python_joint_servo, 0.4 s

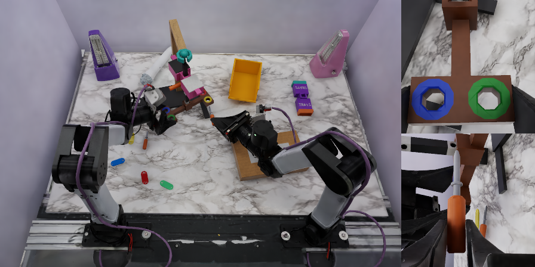R joints 37 101 32 62 1 75, 345 -3 120, 80 59 -14, 4 -27 -96, 13. L joints -3 98 42 30 52 22, 392 162 86, 51 -81 -30, -85 -53 -1, 70. Camera -175 60 936, 50 -1 -87, 0 -100 1
right.servo_j([0.641, 1.768, 0.558, 1.084, 0.013, 1.309])
right.gripper.move(0.013)
left.servo_j([-0.049, 1.710, 0.738, 0.517, 0.900, 0.377])
left.gripper.move(0.070)

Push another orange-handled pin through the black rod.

right.gripper.move(0.000)
left.servo_j([-0.044, 1.639, 0.764, 0.428, 0.914, 0.381])
left.gripper.move(0.058)
